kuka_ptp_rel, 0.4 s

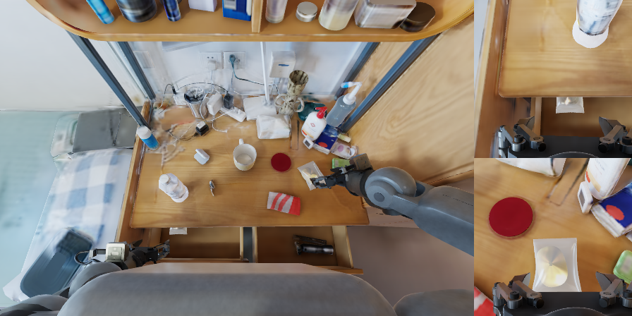R joints -30 3 -44 118 82 -28 17, 364 -318 65, 39 16 -91, 41 -91 2, 89. L joints 131 -27 -28 -141 -68 20 -50, 130 258 73, 37 0 -93, 1 -100 0, 89. Camera 113 -7 834, 38 0 -93, 1 -100 0

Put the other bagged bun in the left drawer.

R: PTP_REL {A1 -0.45, A2 3.20, A3 -0.59, A4 -3.27, A5 -1.78, A6 0.70, A7 -0.59}
R: GRIP(82.8)
L: GRIP(89.4)
